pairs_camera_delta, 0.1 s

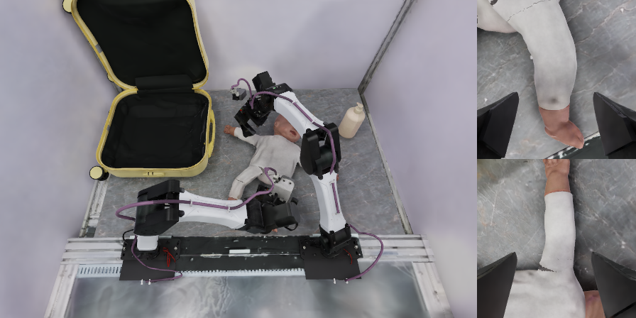R 46 -130 1045, -51 25 82, 50 -69 52, 87. L 127 162 901, 36 -27 89, 89 37 -25, 82. Camera 937, -1 -50 -86

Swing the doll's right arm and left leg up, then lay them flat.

R: position x=-27 y=-14 z=+28 rotation rx=+2.4 ry=+0.7 rz=+0.1 grip=+1 | L: position x=+1 y=+11 z=+19 rotation rx=+0.9 ry=-0.3 rz=-0.9 grip=+1
